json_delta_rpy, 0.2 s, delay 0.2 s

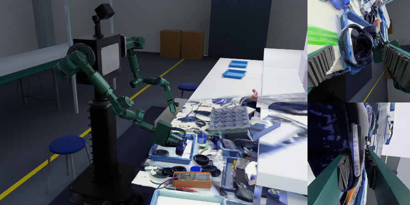R 537 -91 103, 96 5 -28, 28 2 96, 21. L 415 199 154, 45 -74 -50, -3 -57 82, 69. Camera 945 -1676 950, -32 88 -34, 94 34 0

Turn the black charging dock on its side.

{"right": {"position": {"x": -0.3, "y": -0.3, "z": -0.1}, "grip": 0.25}, "left": {"grip": 0.88}}
